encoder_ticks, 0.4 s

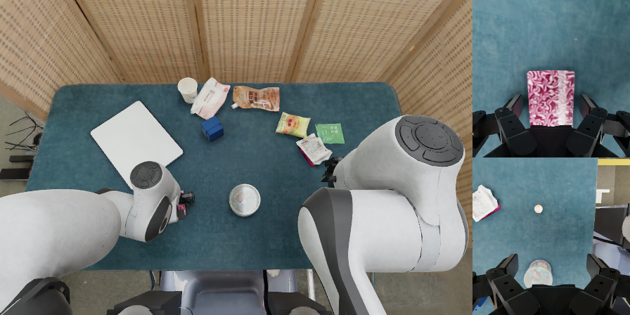R joints 0 -41 0 -152 -1 112 46, 334 -250 307, 0 -2 -100, -100 0 0, 85. L joints -15 11 1 -157 -1 168 112, 374 160 12, -1 0 -100, -17 99 1, 72. Camera 212 -34 882, 36 -1 -93, 1 -100 1
2050,1585,2051,313,2038,3325,2570,85,1883,2178,2056,259,2042,3960,3322,72

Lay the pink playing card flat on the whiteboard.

2050,1585,2051,313,2038,3325,2570,85,1883,2170,2056,257,2042,3954,3322,72
